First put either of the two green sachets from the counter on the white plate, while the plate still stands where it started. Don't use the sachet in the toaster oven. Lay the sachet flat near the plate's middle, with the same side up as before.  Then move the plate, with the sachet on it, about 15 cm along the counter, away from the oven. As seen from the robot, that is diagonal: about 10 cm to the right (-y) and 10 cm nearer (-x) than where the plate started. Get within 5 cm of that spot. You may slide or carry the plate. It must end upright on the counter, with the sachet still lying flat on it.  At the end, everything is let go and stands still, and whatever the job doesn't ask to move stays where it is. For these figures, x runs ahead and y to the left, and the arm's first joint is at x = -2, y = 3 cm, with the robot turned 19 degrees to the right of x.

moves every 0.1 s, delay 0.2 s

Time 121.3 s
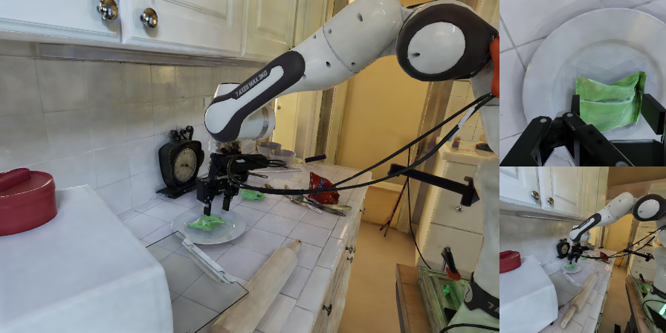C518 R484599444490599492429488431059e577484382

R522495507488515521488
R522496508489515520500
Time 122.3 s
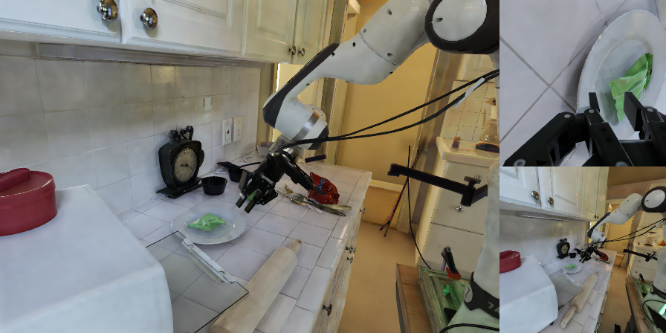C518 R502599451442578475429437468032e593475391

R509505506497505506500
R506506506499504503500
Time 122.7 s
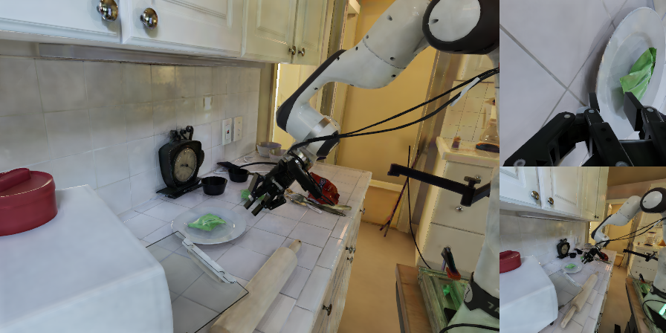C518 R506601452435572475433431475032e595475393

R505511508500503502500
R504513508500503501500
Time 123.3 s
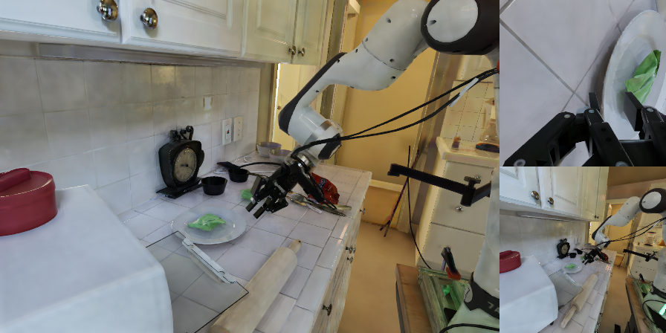C518 R508603452434571475434430475032e594476394

R500507510500504500500
R500507510500504500500
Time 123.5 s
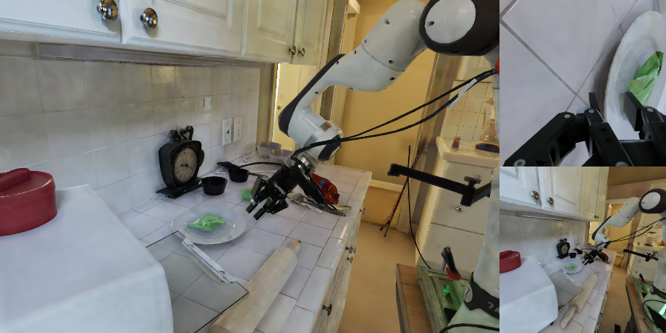C518 R508604451434571474434430475032e594476394

R500507510500504500500
R500507509
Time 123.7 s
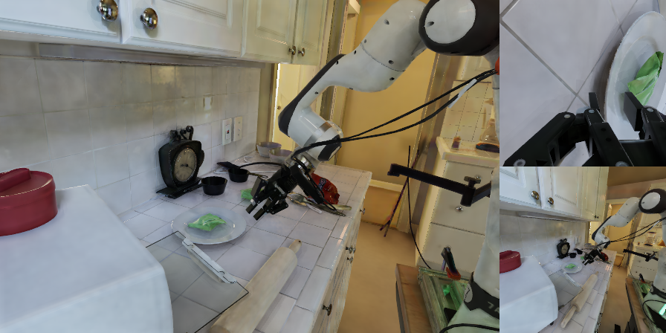C518 R508604452434571475434430475032e594476394

R500506508
R499504506
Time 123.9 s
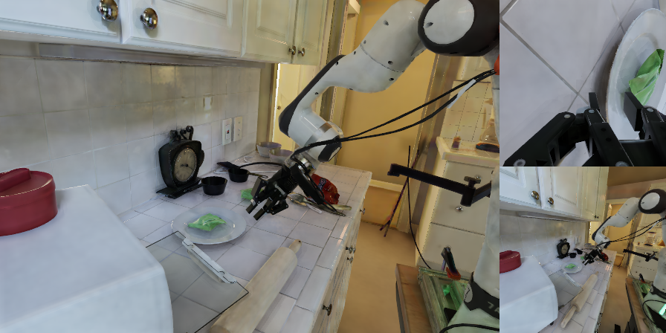C518 R508604452434571475433429477032e594476395

R498501504
R498500503
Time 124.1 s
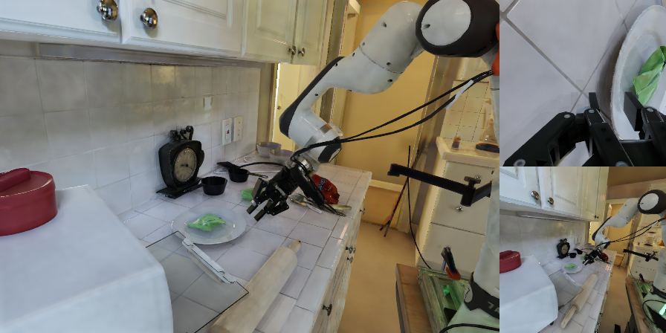C518 R508605453433571476433429478032e593477395

R499499501
R500500501
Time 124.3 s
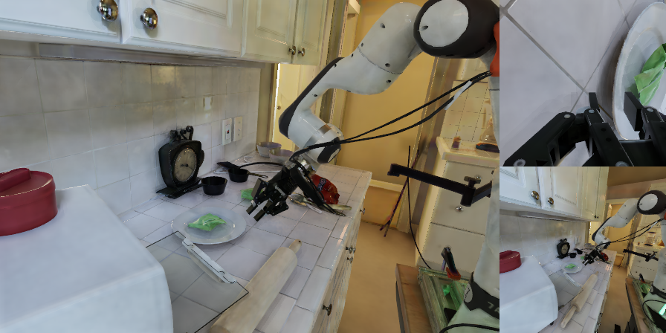C518 R508606454433571476433429478032e593477395

hold
hold
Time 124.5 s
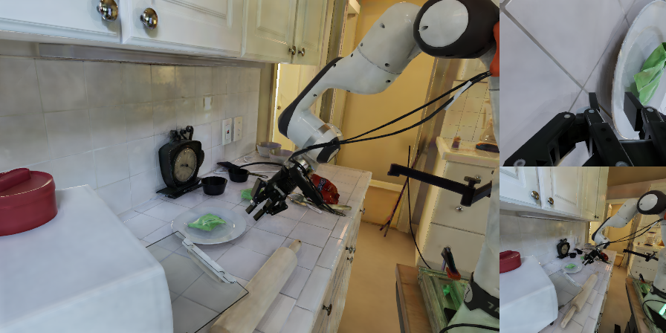C518 R508606454433571477433430477032e593477395

hold
R497502498
R493503497
R489505495
R487507495
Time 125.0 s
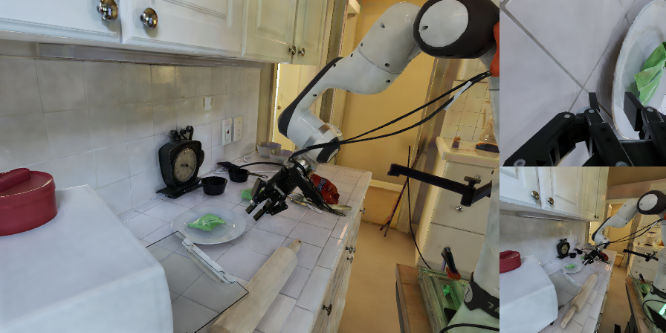C518 R508606454433571477433430477032e592477395

R487507496
R490506497
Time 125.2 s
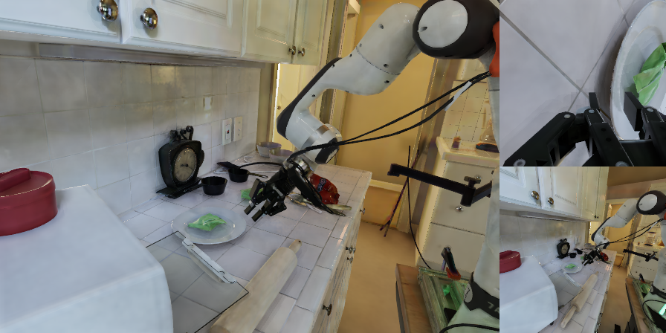C518 R506606453433571477433429477032e592477396

R491505498
R491505497
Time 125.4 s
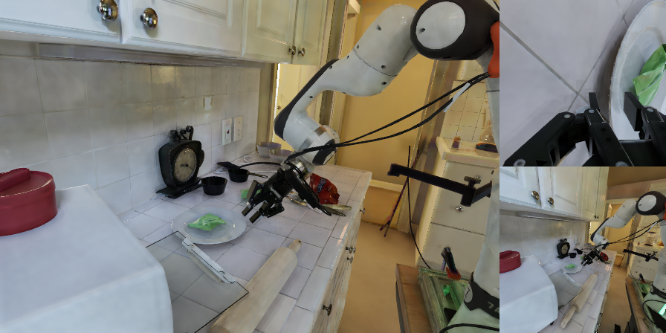C518 R505607453433571477433429477032e591478396

R491504497
R491504497
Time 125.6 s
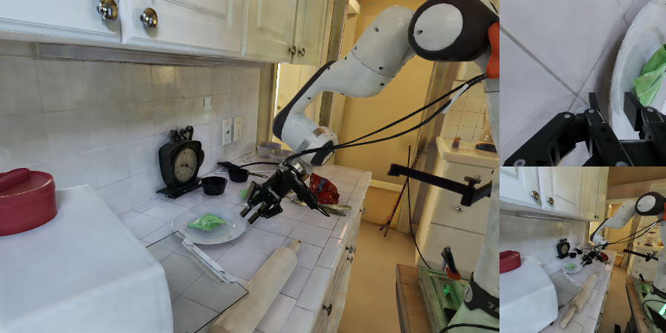C518 R504608452433571476433429478032e590479396

R492504497
R494503498
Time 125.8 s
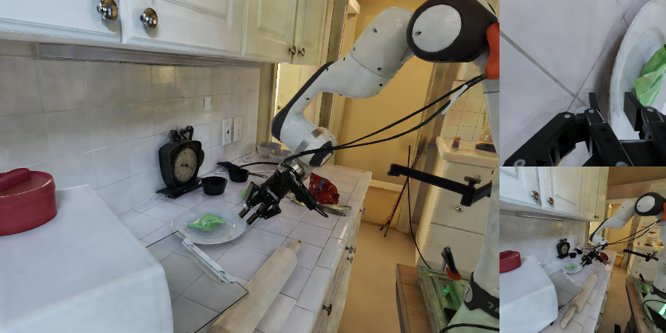C518 R503608452433571476433429478032e589479396

R496502499
R497501499
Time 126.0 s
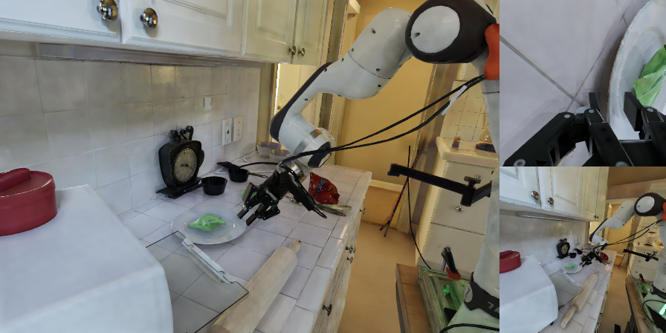C518 R502609452433571476433429478032e589479396

R498500499
hold
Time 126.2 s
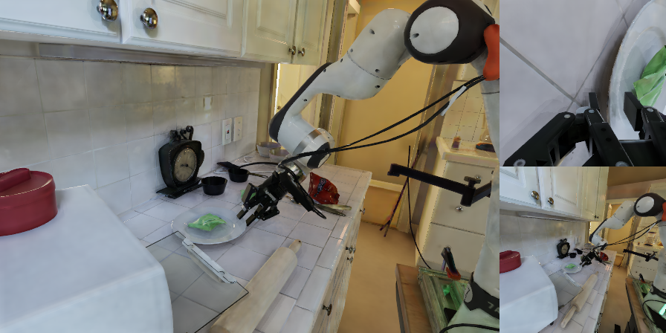C518 R501609452433571476433429478032e588480396

hold
hold
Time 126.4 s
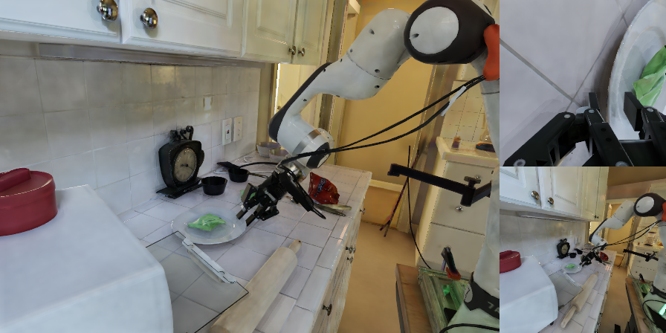C518 R501609452433571477433429477032e588480396

hold
R501500501500500500468
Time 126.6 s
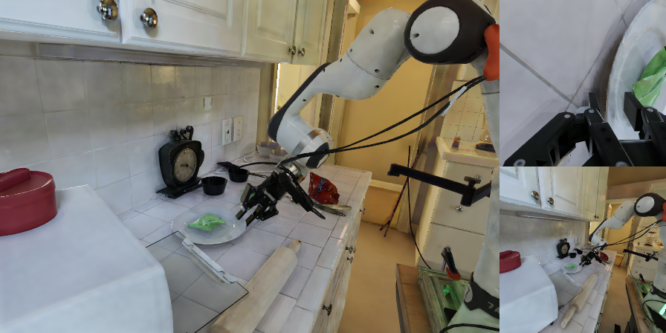C518 R501609451434571477433430477032e588480396

R501500501500500500468
R500500500500500500471
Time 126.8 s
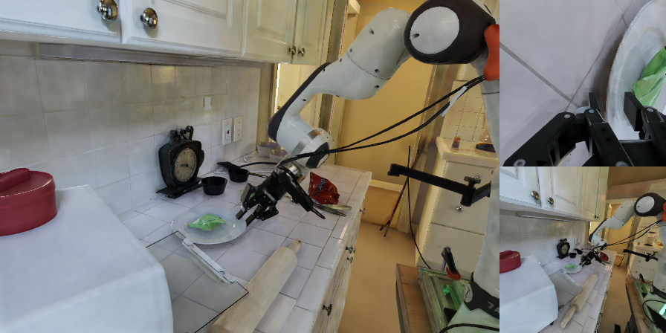C518 R501609451434571477433430477030e588480396

R500500499500500501482
R500500499500500501491
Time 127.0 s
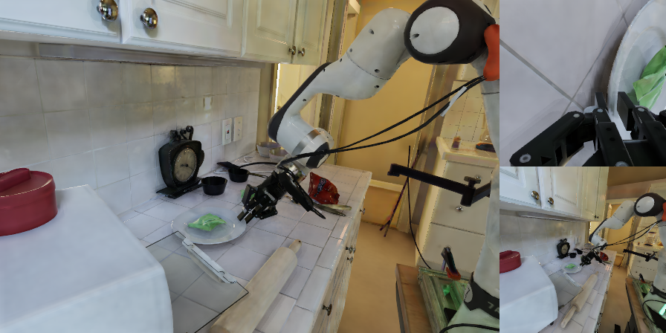C518 R501609452434571477433430477014e588480396

R500500499500499500491
R500500499499499500491
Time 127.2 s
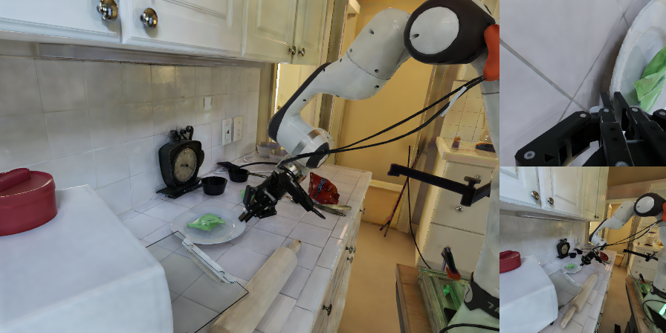C518 R501609452433571477433430477009e588480396

hold
hold
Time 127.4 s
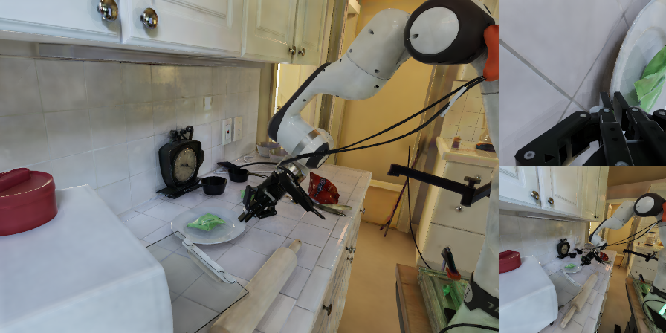C518 R501609452433571477433430477009e588480396

hold
hold
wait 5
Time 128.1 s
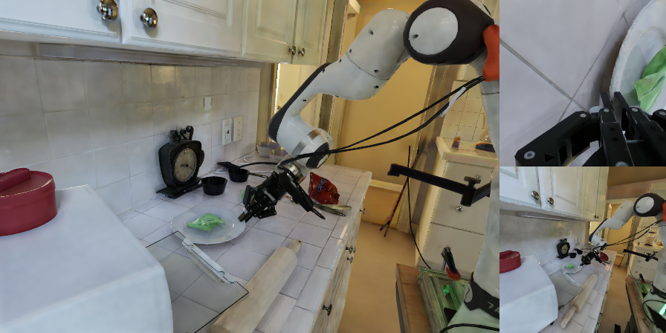C518 R501609452433571477433429477009e588480396

hold
hold
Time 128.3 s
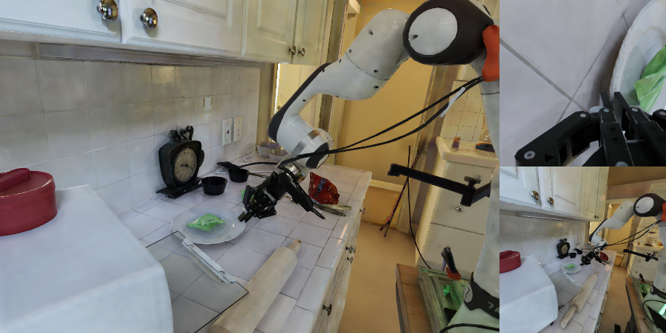C518 R500609452433571477433429477009e588480396

R503499501
R504499502
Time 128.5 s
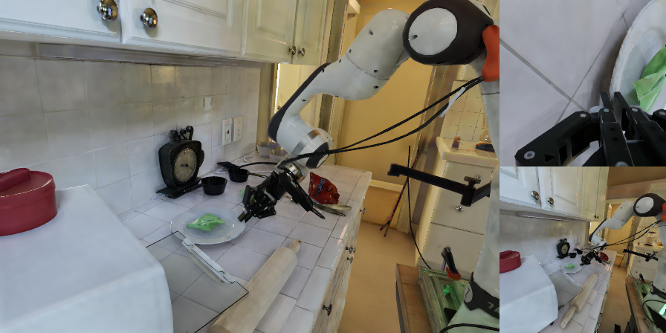C518 R500609452433571476433429476009e588480396

R508497506
R511496509
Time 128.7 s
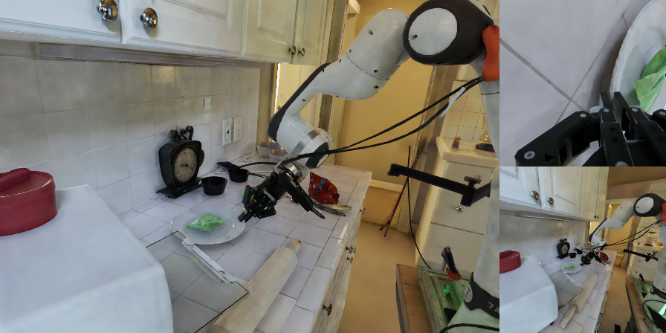C518 R500609452433571476433429476009e588480396

R517496515
R521497519
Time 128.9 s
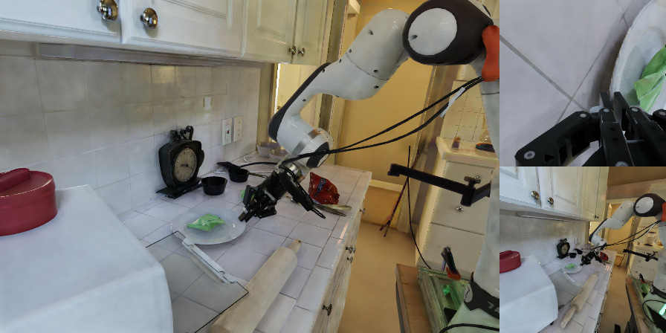C518 R501609452434571475434429476009e588480396

R526497525
R529497528
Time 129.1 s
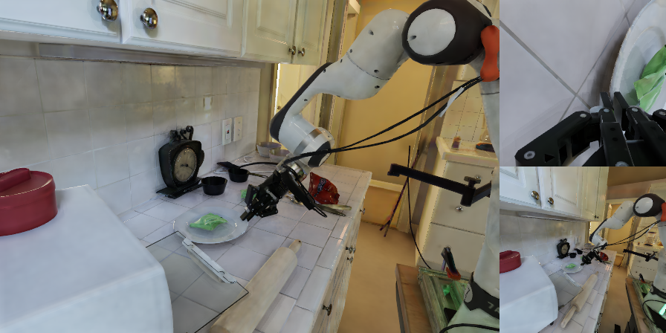C518 R503609453434571475434429476009e588480397

R532497531
R534498533
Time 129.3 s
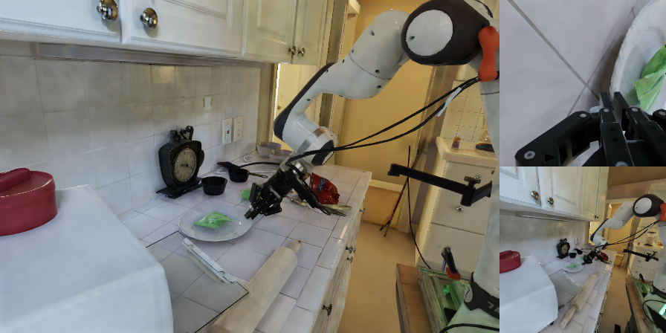C518 R505609455434571475433429476009e589480397

R533498532
R529499530
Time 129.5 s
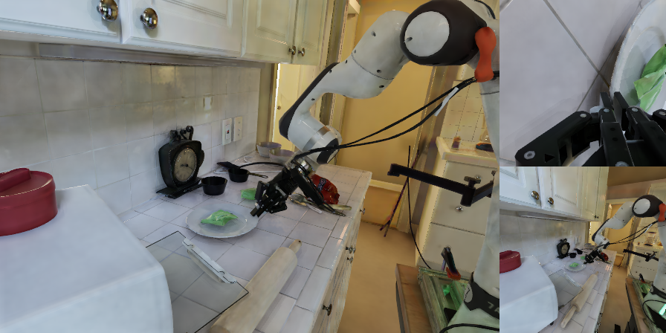C518 R511608460434571475433429477008e590480399

R521500523
R516500520
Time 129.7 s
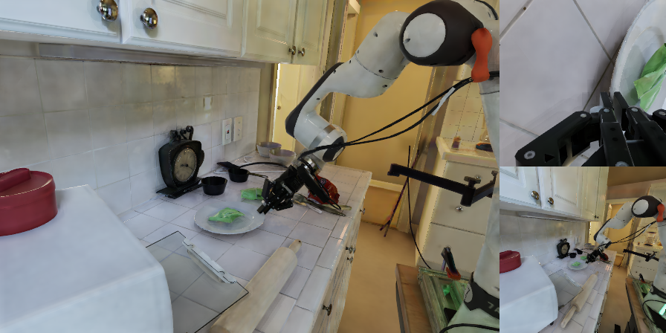C518 R516608465434571475433429478008e592480401

R513501517
R512501516
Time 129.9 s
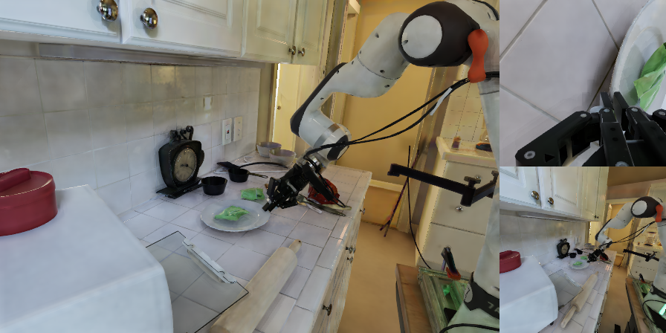C518 R519608467434571475433429478008e593480402

R510501514
R509502513
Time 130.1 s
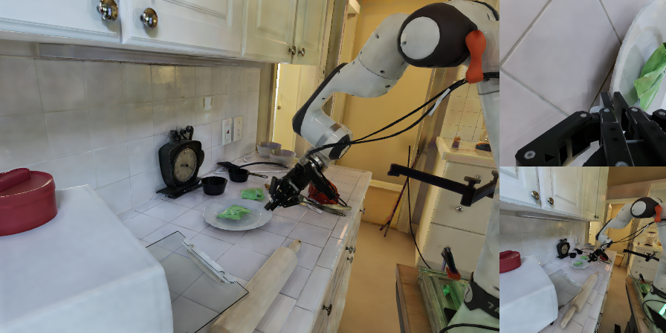C518 R521608469434571475433429478008e593480403

R509503512
R509504512
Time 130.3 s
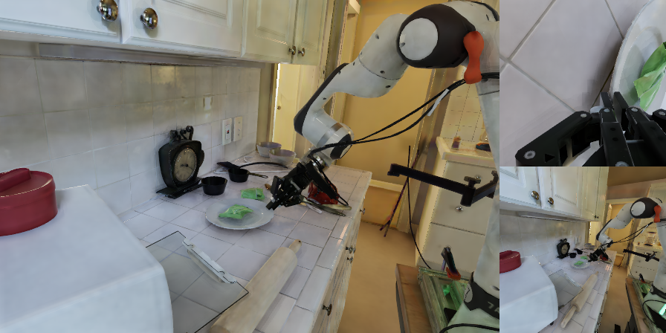C518 R523608471434571475433429478008e593481404

R509504512
R509505512
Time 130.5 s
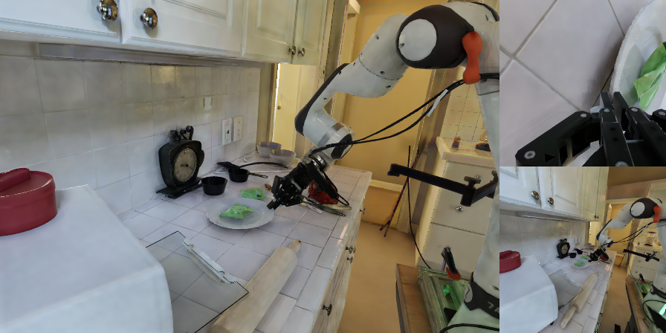C518 R523608471434570475433429478008e593481404

R508505512
R507505510
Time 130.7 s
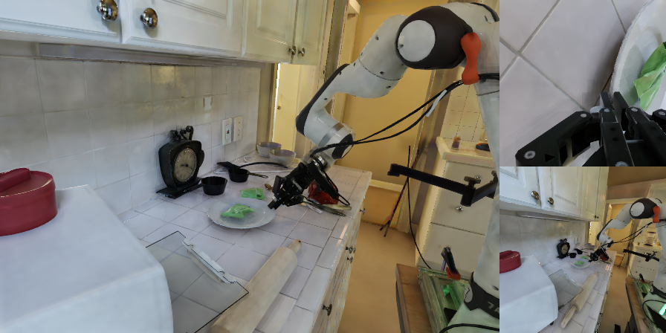C518 R524608472433570475433429478008e593481405

R506504509
R505504508
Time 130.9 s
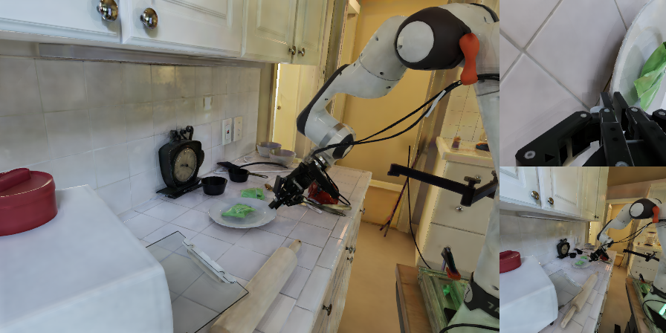C518 R525608473433570475433429478008e593481405

R505504507
R504504507
